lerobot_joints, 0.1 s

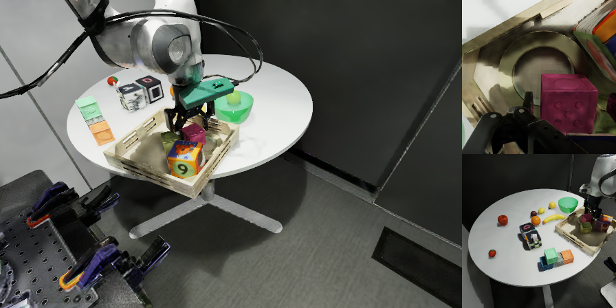R joints -18 30 19 -126 -21 153 -60, 546 26 67, 0 0 -100, -98 21 0, 79. Camera 206 -426 480, 55 50 -67, 66 -75 -2
{"j1.pos": -17.7, "j2.pos": 30.0, "j3.pos": 18.5, "j4.pos": -125.8, "j5.pos": -21.0, "j6.pos": 153.0, "j7.pos": -59.7, "grip.pos": 90}

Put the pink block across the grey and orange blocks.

{"j1.pos": -17.6, "j2.pos": 30.5, "j3.pos": 18.3, "j4.pos": -125.2, "j5.pos": -21.2, "j6.pos": 152.9, "j7.pos": -59.6, "grip.pos": 90}
